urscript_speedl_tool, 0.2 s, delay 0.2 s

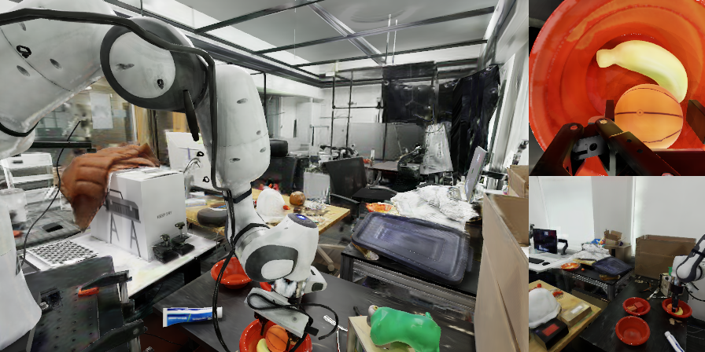R 29 541 560, -16 98 8, -87 -18 46, 68. Camera 577, 0 20 98, 100 0 0

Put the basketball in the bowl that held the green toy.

speedl(in_tool([-0.002, 0.000, 0.001, 0.00, 0.00, 0.00]), a=5)
rq_move(68)
